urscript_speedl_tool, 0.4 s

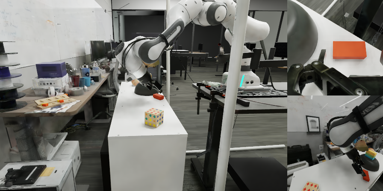R 76 266 956, 55 71 45, 63 0 -78, 88. Camera 321, 0 30 96, 100 -1 0

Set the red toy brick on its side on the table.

speedl(in_tool([-0.010, 0.000, 0.044, -0.02, 0.00, 0.01]), a=5)
rq_move(1)
